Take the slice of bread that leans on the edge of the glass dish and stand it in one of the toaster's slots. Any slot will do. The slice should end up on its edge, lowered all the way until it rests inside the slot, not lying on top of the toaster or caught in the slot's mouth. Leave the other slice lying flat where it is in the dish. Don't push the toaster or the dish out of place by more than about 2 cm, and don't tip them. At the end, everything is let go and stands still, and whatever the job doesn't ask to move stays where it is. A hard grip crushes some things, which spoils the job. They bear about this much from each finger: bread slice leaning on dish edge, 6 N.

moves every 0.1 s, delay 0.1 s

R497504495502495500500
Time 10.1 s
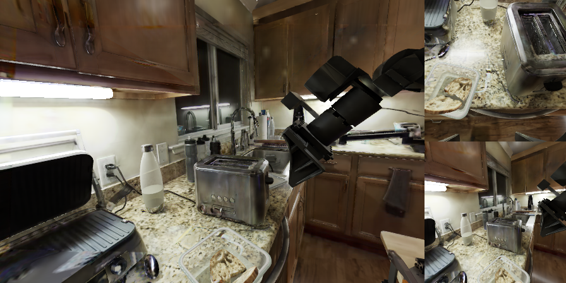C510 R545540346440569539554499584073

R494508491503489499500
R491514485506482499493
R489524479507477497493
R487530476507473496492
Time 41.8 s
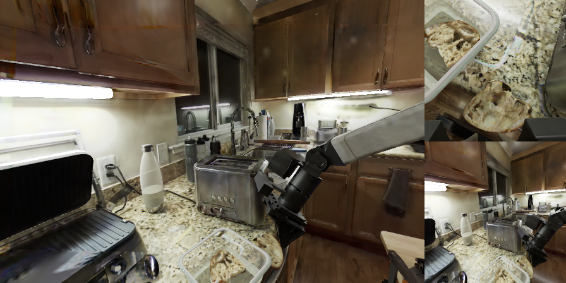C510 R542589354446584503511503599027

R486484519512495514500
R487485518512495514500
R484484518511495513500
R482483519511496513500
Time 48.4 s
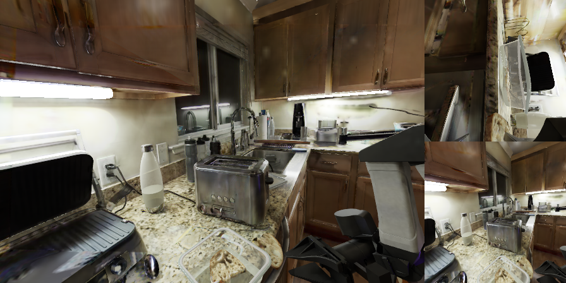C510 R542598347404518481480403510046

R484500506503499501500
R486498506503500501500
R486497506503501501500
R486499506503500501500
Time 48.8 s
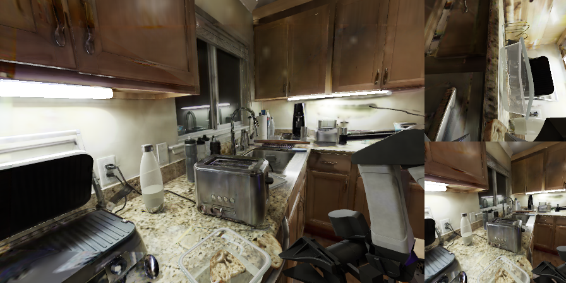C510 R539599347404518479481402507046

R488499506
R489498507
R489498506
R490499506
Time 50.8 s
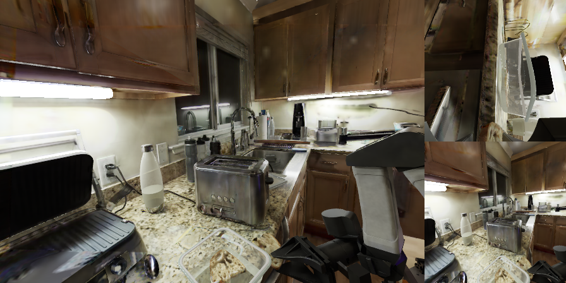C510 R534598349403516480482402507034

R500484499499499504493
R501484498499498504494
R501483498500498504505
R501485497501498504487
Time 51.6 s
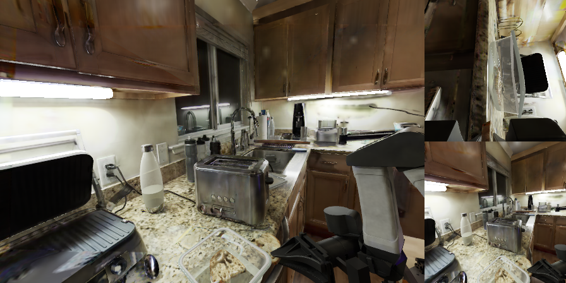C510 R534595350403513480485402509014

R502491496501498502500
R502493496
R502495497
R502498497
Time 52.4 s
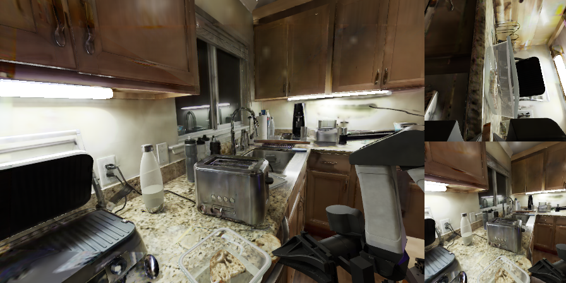C510 R534593348403512478486401508014

hold
hold
R500500501501500500494
R500500501501500500494
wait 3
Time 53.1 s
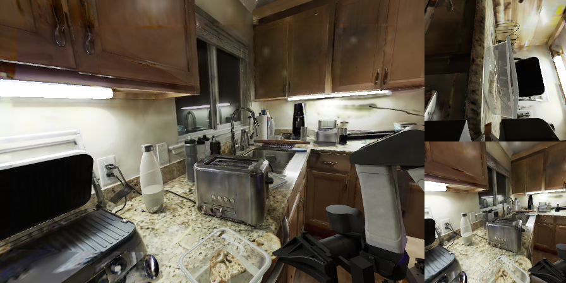C510 R534593348403511478487401508006

hold
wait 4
R498498502496503499500
R497497502491505499500
R494490503485509498500
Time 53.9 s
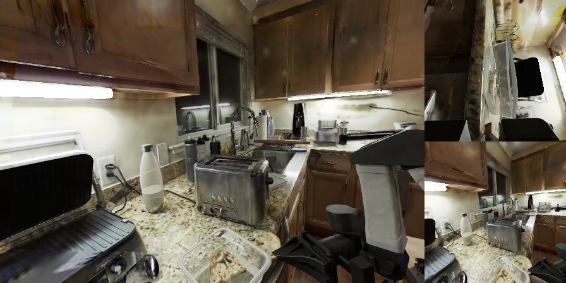C510 R534592348403511478487401508006

R492484505480513497500
R489481505477515498500
R489486506473517496500
R490498508469518494500
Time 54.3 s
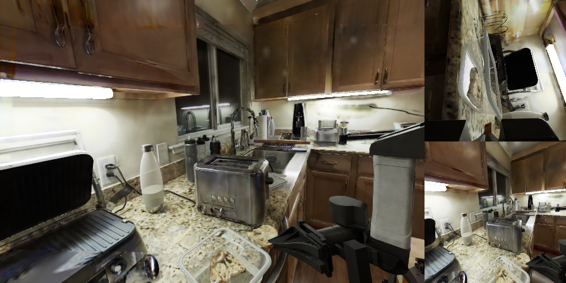C510 R531582350401506487491403522006

R490503510467518493500
R489505511468518493500
R488505514468518493500
R486502515469518494500
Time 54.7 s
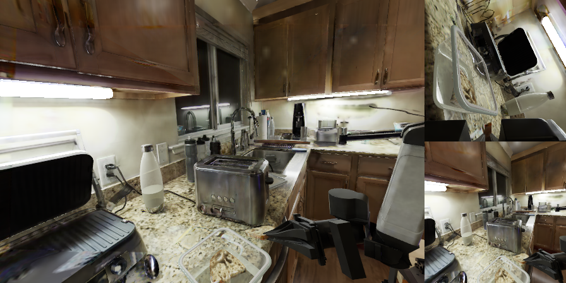C510 R528579351400508499492412546006

R486502516469519494500
R486504515469519494500
R487507514469518493500
R488508513469518494500
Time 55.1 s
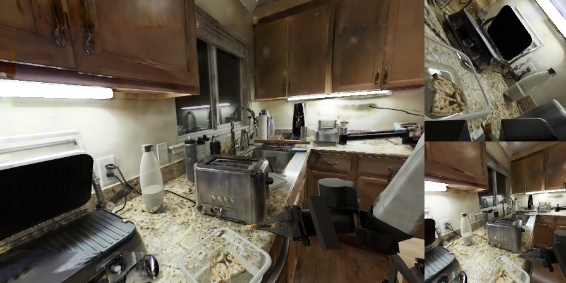C510 R523576355401511511499425566006

R488508513469518494500
R488508511470518494500
R488508511470518494500
R489508510471518495500
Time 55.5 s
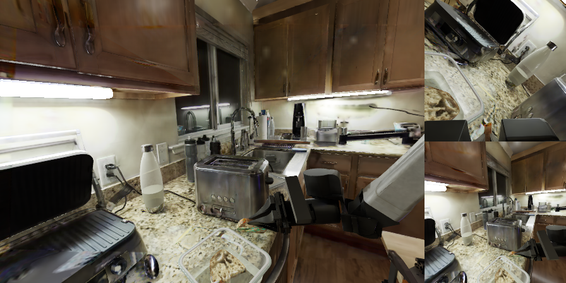C510 R519575360404518522508443582006

R490509510471518495500
R490511509471518495500
R490513508471518495500
R491517506471518494500
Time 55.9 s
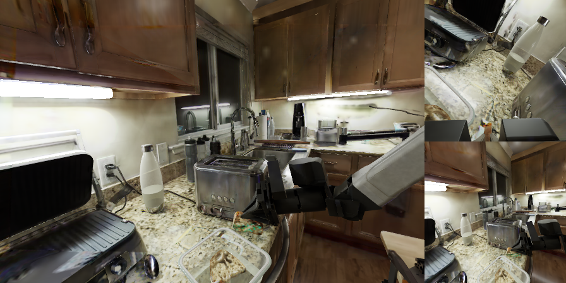C510 R516572364408524531521462590006

R493523504472516493500
R495528502475513493500
R496531501476513493500
R496530501476513493500
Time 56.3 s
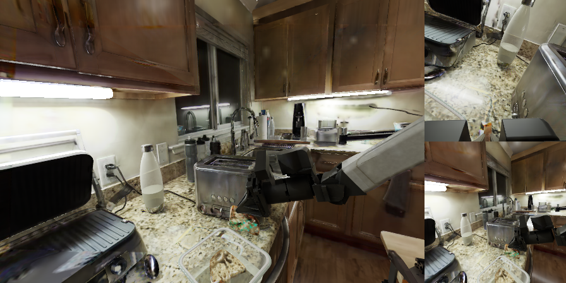C510 R514572366413532536531479593006

R495525502479512494500
R495522501480512494500
R497523501480512494500
R498523500484509494500
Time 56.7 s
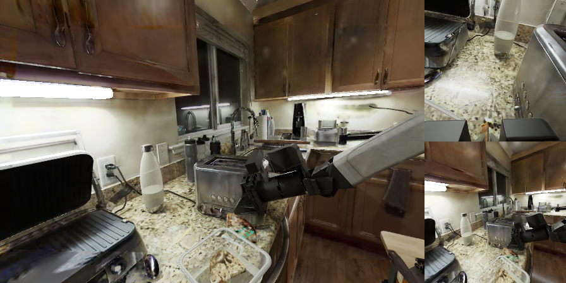C510 R512573368416539539539493592006

R499524498488507494500
R500523497491505495500
R500521498493504495500
R498519499494504496500
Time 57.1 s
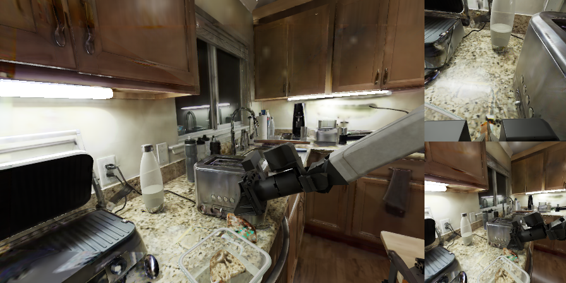C510 R513574367418542539542498591006

R498518499494503496500
R499517498495503496500
R502517497496502496500
R503516496497501495500
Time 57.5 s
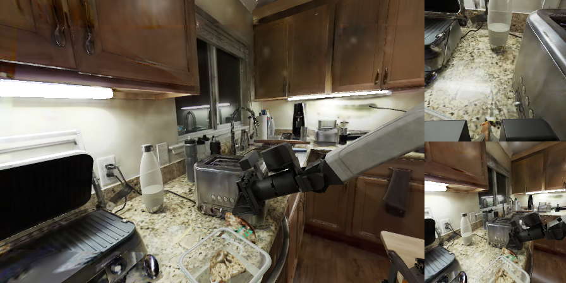C510 R511575369419543540544500590006

R503516495497500496500
R504515495497500496500
R505514495497499496500
R505514495497499496500
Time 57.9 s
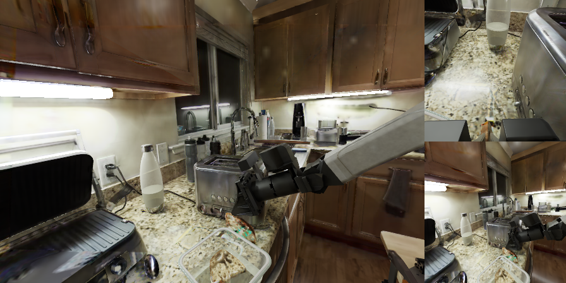C510 R511575369419543541545500589006

R505514495497499496500
R505513495497499496500
R505513495497499496500
R504513496497499496500
R504513496497499496500
R504513496497499496500
R505513496497499496500
R505513496497499496500
R505513496498499496500
R505513496498499496500
R503509496499500497500
R501506497501500497500
R500505494504500496500
R498505492508499495500
R498505489512499493500
R498506489514499492500
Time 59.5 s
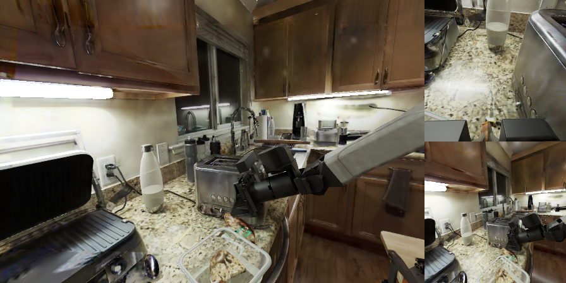C510 R509575366421543543545494589006

R499506491516500492500
R501504495518501492500
R503502501518502493500
R503497505518503495500
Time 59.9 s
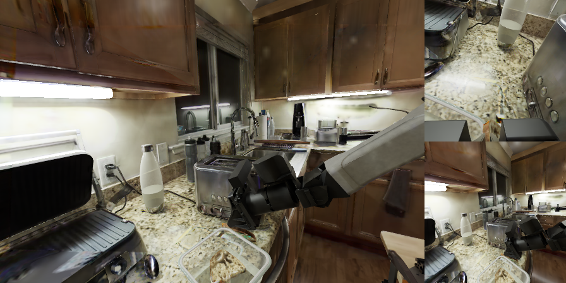C510 R508580361425547547542479588007

R498487505516501499500
R497487503515500500500
R497485503511500501500
R497484502508499502500
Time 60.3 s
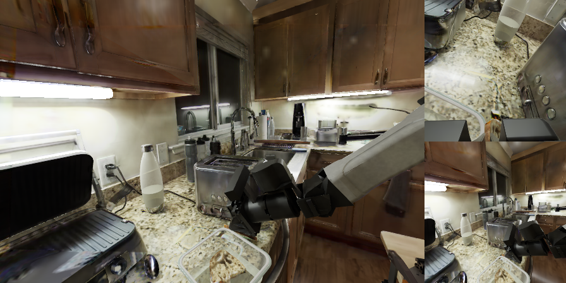C510 R508580360427545552542468585006

R498481499507499501500
R499477497506500500500
R501476494507500496519
R503475492506500493519
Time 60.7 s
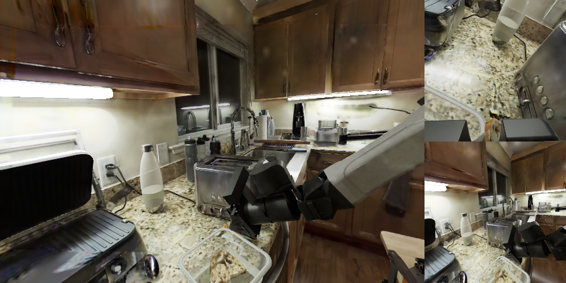C510 R509580360430545556542463583014

R503475491505499494511
R504477489504498495500
R505476491504498497500
R506474493504499497500
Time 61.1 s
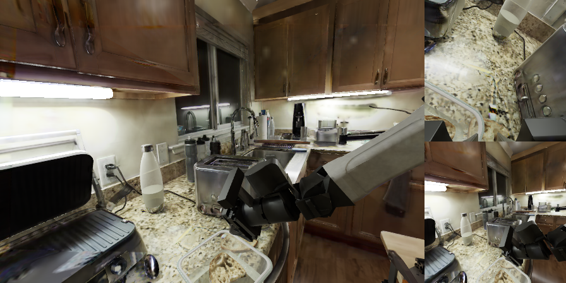C510 R510579358435550557539458582025

R506473493504499498500
R505473495504499499500
R502470498504499502500
R496462505506500507500
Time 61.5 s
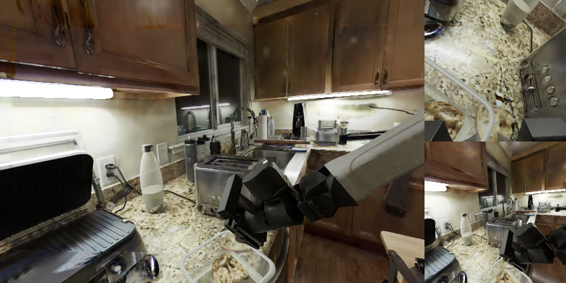C510 R514583353441559555533456583025

R492457509507500511500
R490455510507500512500
R489454510507500513500
R488455510507500513500
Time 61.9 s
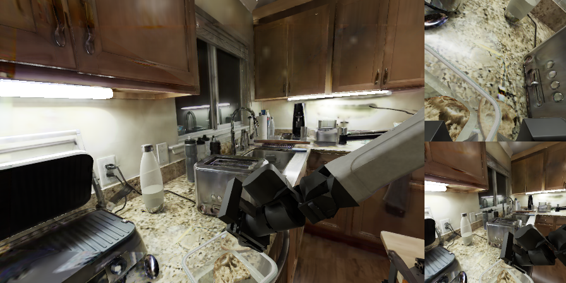C510 R515583353442560555532455583025

R488459508506500512500
R488469506505500510500
R490481505503500508500
R493492503501500505500
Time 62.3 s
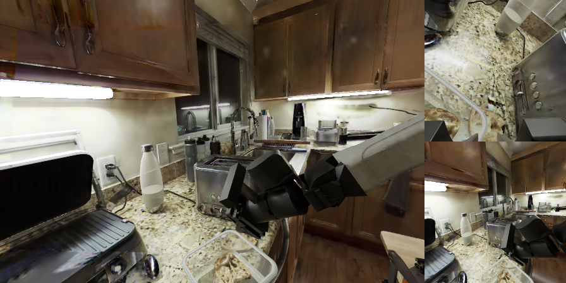C510 R513573355437552558535453581025

R496498501
R498500501
hold
R499502500
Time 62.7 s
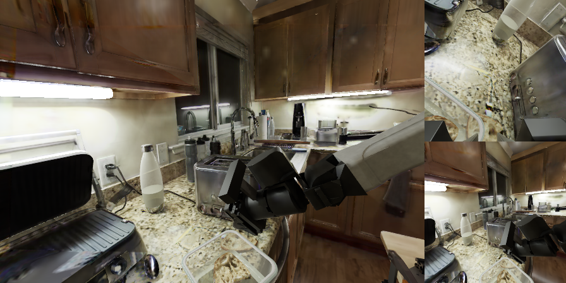C510 R511572355436550558537453581025

R500503500
R500503500
R500503500
R500503500
R500503500
R500503499
R500503499
R500503499
R498502504495500498480
R496502509490500496480
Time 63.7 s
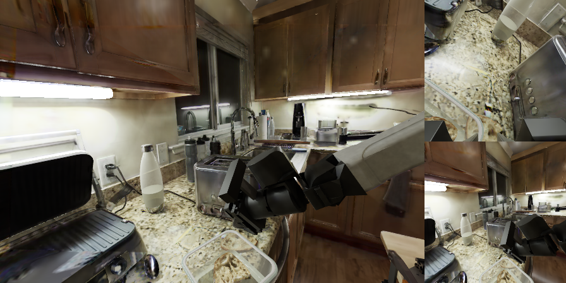C510 R511572355435550558537454581014

R493504514484501493492
R494514515478500489506
R498529511474499485505
R502539506471498482505
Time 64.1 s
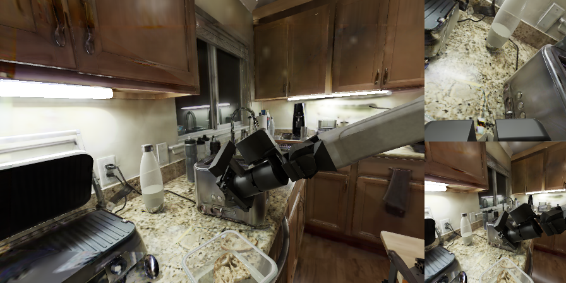C510 R505565365435554553540465585001

R504545501470498481505
R505545499469498481505
R506546496469498481505
R508546496468498482505
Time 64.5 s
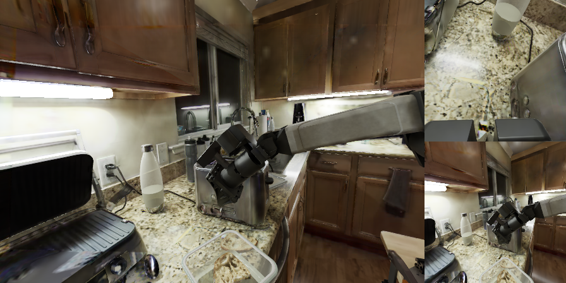C510 R500571372441571538536481591001

R510549493469499482505
R512551492469499482505
R515552488475499484505
R517549485482499487505
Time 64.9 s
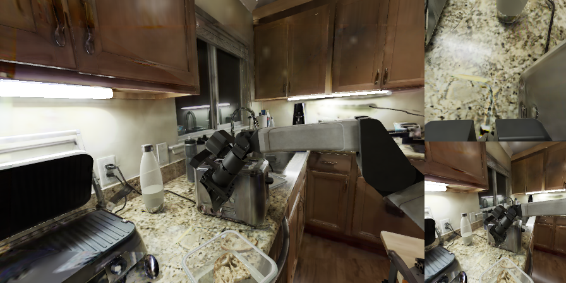C510 R497580378446582521535499594001

R519543483487499489505
R513534486491499491505
R510533489493499493505
R510533491494500493505
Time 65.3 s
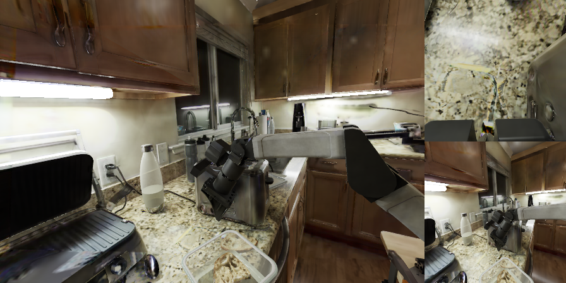C510 R500585376449585515534503594001

R509535492494500493505
R507533494495500494505
R505528496496500495505
R505529496496500496505
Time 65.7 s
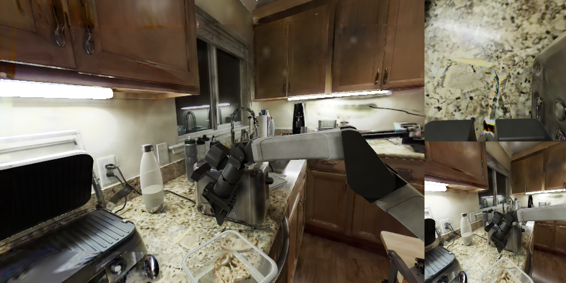C510 R501588375451586514534505594001

R506531495497500496505
R506532495497500496505
R506526496497500496505
R503517498498500497505
